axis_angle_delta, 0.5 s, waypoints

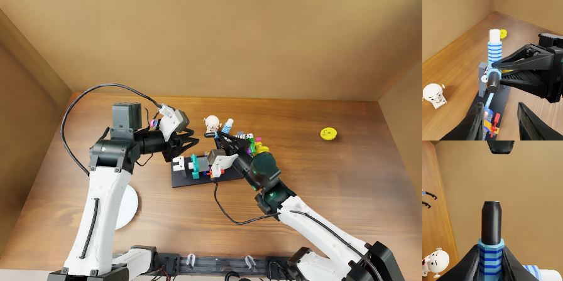R 351 24 314, 77 63 -3, 31 -34 89, 20. L 319 102 361, 38 -82 -42, -88 -47 11, 31. Camera 12 40 895, 49 1 -87, 3 -100 0

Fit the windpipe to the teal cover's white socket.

right position: -0.4 0.1 1.1; rotation: 0.13 -0.79 0.59 2.1; gripper: 1.0
left position: 0.0 0.0 0.0; gripper: 3.0
